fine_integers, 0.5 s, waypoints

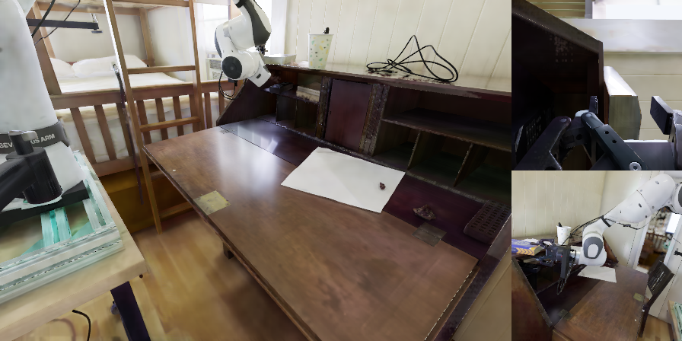R 821 182 274, 86 50 1, -1 0 100, 60. Camera 41 -679 354, 57 67 -47, 76 -65 0
82095,18244,27359,8996,15811,15864,6003

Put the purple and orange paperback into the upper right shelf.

82450,18262,27294,9122,15819,15874,5962
